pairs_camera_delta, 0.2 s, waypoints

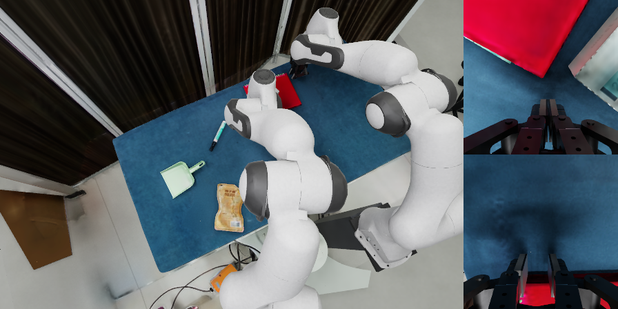R 277 -362 1269, -16 37 91, 34 89 -30, 20. L 93 -134 1193, -2 33 94, 75 62 -20, 1. Camera 1135, 0 -29 -96

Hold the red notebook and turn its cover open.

R: position x=-5 y=-2 z=+3 rotation rx=+1.4 ry=+0.5 rz=-0.1 grip=+1 | L: position x=+4 y=-9 z=+9 rotation rx=+0.0 ry=-0.1 rz=+0.2 grip=-1
